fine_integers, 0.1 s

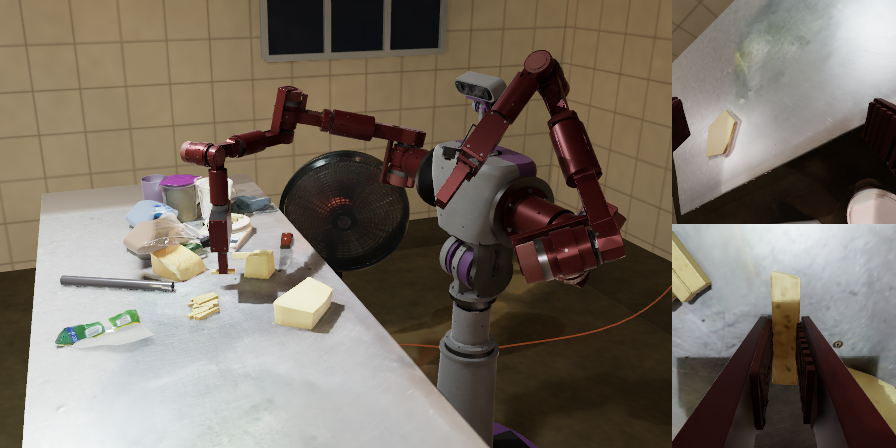R 609 -245 53, 0 0 -100, -34 -94 0, 11. L 362 380 394, 65 1 -76, -48 -77 -42, 92. Base. Camera 1047 1410 789, -39 -85 -34, -91 42 0
60861,-24498,5297,-30936,5427,-12,1096,36215,38010,39399,-25772,9194,-9416,9200,0,0,0

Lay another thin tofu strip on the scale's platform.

60863,-24507,6321,-30938,5417,-10,862,36223,37998,39400,-25769,9218,-9391,9200,0,0,5
